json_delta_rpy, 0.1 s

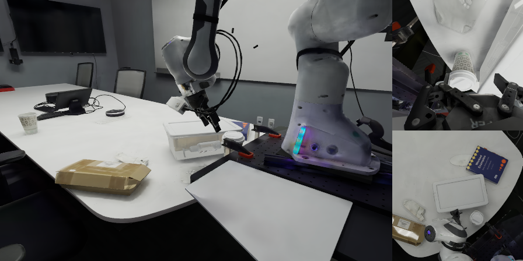R 339 -14 165, -23 -40 -89, 90 -43 -4, 88. Camera -113 623 431, 61 -72 -33, -76 -64 0

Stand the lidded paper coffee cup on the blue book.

{"arm": {"position": {"x": -5.0, "y": 4.1, "z": -11.3}, "rotation": {"roll": -5.8, "pitch": 2.1, "yaw": 1.5}}}
